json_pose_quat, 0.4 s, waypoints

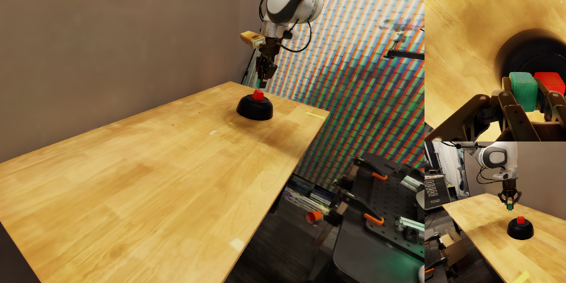R 640 -84 156, 2 -2 -100, 81 -59 3, 24. Camera 262 699 394, 50 -68 -53, -76 -65 11
{"arm": {"position": [0.640, -0.084, 0.156], "rotation": [0.016, 0.891, 0.454, 0.005], "gripper": 0.024}}

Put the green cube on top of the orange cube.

{"arm": {"position": [0.673, -0.145, 0.131], "rotation": [0.000, 0.889, 0.458, -0.002], "gripper": 0.000}}
